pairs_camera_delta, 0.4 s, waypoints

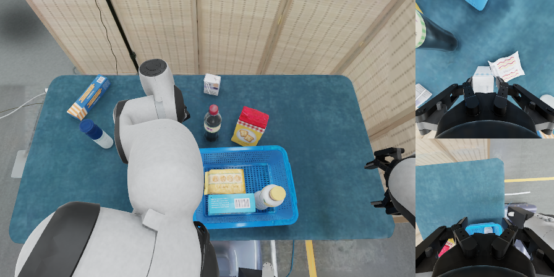R 419 118 552, -2 37 93, -9 93 -37, 84. L -139 -54 845, -1 38 92, -82 53 -22, 55. Camera 848, 2 -36 -93

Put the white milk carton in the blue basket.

R: position x=+1 y=+0 z=+0 rotation rx=+0.6 ry=+0.1 rz=+0.0 grip=+1 | L: position x=-2 y=-7 z=+9 rotation rx=+1.0 ry=-0.4 rz=+0.2 grip=-55
